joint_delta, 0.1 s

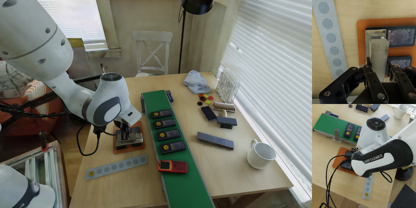R joints -24 13 31 -153 -23 163 52, 400 84 70, 1 0 -100, 39 92 1, 29. Camera 303 -359 679, 38 63 -68, 85 -53 -2

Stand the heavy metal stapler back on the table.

R442467519476547496434486
